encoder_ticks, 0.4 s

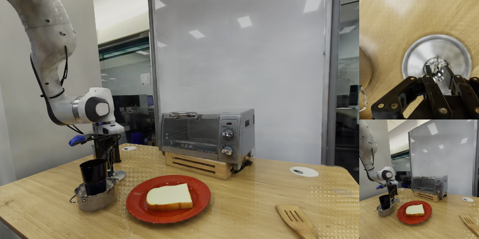R joints 7 38 4 -117 -6 156 70, 566 120 25, 0 0 -100, 81 59 0, 26. Camera 80 -468 326, 88 45 -14, 45 -89 -6
2132,2479,2097,712,1976,3823,2848,26

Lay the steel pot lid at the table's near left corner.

2132,2482,2097,715,1976,3823,2849,26
